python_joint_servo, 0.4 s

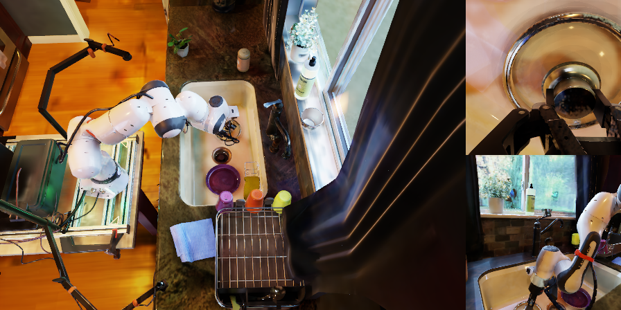R joints 15 59 15 -101 -43 171 11, 546 378 -175, 16 20 -97, -77 64 0, 43. Camera 522 -549 1284, 3 45 -89, 100 -3 2
arm.servo_j([0.261, 1.034, 0.257, -1.762, -0.754, 2.985, 0.192])
arm.gripper.move(0.043)

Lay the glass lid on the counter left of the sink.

arm.servo_j([0.226, 0.946, 0.306, -1.824, -0.743, 2.942, 0.184])
arm.gripper.move(0.003)
